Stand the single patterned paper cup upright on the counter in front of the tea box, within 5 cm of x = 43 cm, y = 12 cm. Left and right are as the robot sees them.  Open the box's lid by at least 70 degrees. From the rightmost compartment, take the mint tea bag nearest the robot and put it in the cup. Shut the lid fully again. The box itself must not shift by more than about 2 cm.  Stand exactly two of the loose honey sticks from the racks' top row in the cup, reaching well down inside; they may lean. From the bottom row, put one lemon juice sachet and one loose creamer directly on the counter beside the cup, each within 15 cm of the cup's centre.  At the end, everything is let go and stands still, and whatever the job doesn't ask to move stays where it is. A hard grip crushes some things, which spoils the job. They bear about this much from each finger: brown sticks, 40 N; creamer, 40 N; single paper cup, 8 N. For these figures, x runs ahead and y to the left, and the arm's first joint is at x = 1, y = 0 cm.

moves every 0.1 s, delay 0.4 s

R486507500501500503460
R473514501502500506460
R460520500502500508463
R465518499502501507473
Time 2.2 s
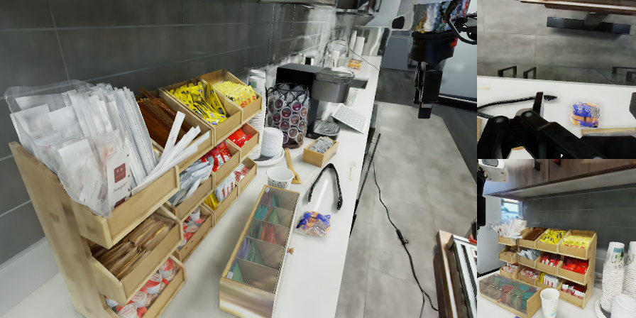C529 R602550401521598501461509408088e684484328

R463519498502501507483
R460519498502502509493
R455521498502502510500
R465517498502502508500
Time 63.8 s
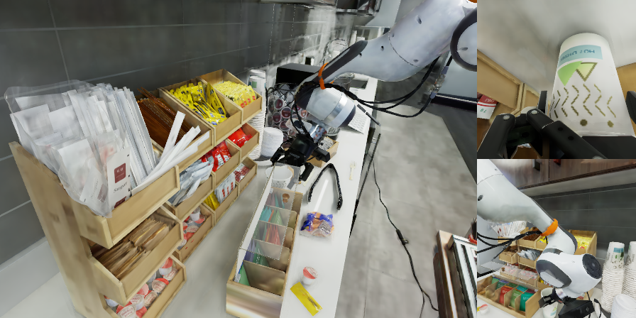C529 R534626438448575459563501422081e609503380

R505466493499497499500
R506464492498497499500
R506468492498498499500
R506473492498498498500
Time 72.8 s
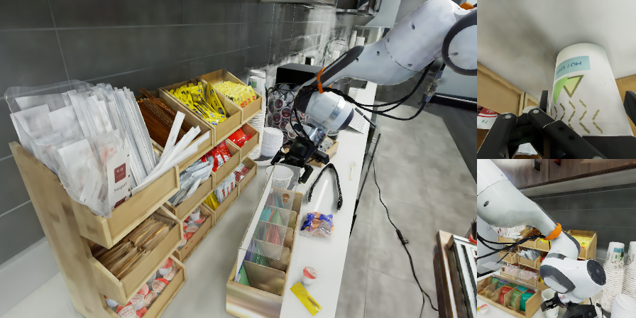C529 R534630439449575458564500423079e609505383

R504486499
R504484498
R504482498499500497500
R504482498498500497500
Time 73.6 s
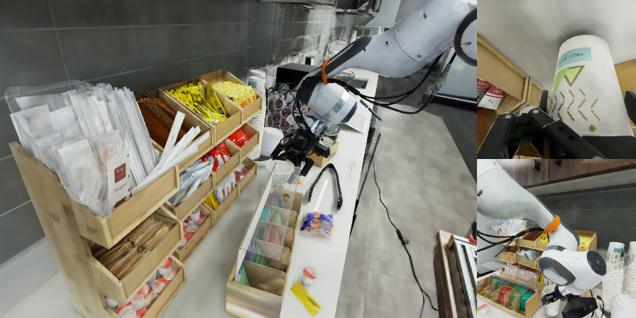C529 R534623440448575459564503423079e612502381

R505496496497500497500
R505498497497500497500
R504499497498500497500
R504499497498500497500
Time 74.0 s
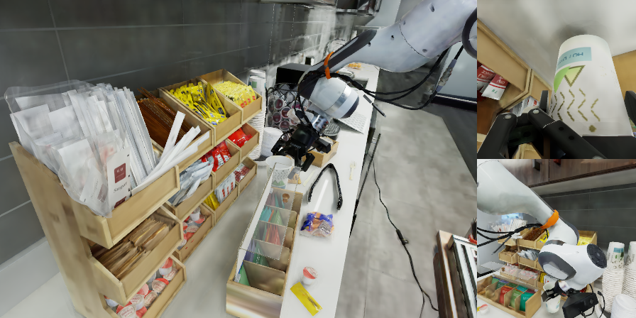C529 R534619440448575460564503423079e613500381

R504499498498500497500
R503499498498500497500
R502499499
hold
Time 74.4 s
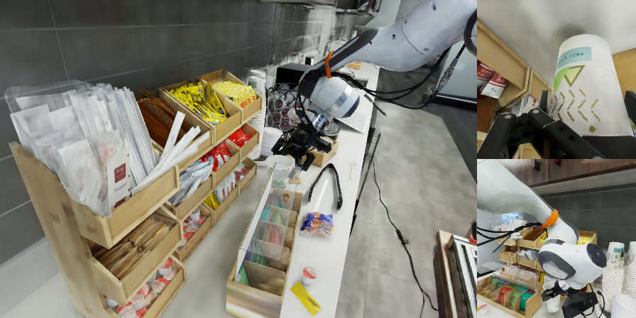C529 R534618440448575459564503423079e614500380

hold
R498500501
R498500501
R499500502
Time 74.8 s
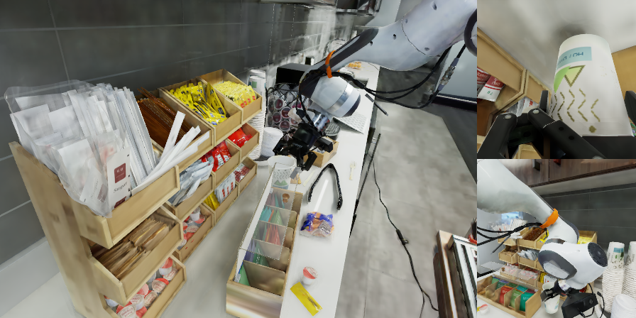C529 R535618439449575458564500423079e614499380

R499500502
hold
hold
hold
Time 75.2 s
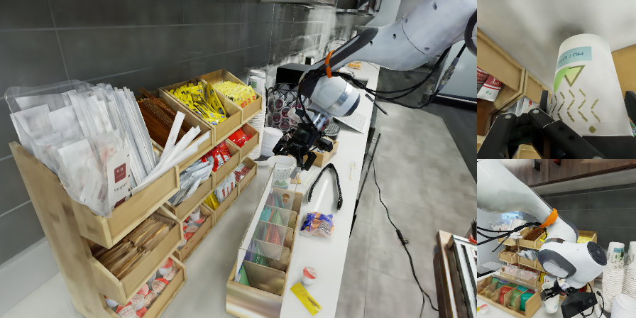C529 R535618439450576458564499423079e614499380

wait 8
R504495499
R507489498
R517482495
R526474491
R537474483500499501500
R544476475500497502500
R541481472500497502500
R542486469500495503500
R543490467500493503500
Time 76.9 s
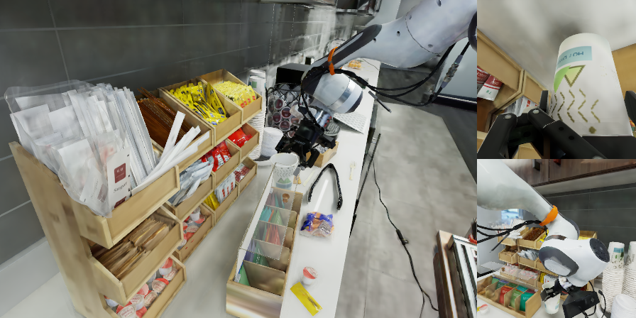C529 R539615440451577458564499424079e616498379

R545492466500492504500
R545493464501492504500
R545492463501492504500
R541492464501493504500
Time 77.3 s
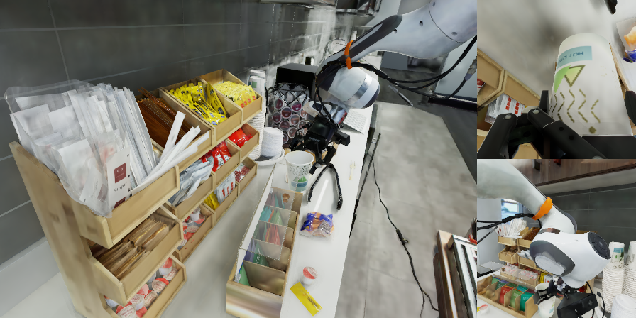C529 R550612435454577456566497425079e623492376

R536491459501493504500
R533491455501493505500
R525492461502494505500
R518493457502495505500
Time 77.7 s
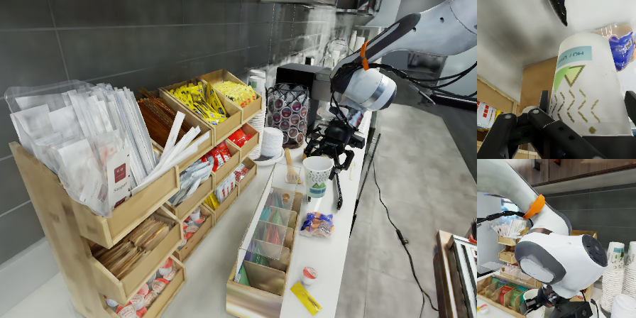C529 R563612428457577452572496430079e629488373

R513494454503496504500
R509495461504497504500
R501496457504497503500
R495496454504498503500
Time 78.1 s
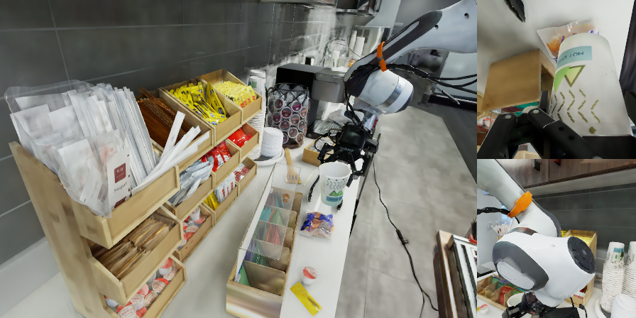C529 R571611418460575448576495435079e636484369

R493497457504499503500
R489497455504500502500
R485497454504501503500
R482496454503502503500
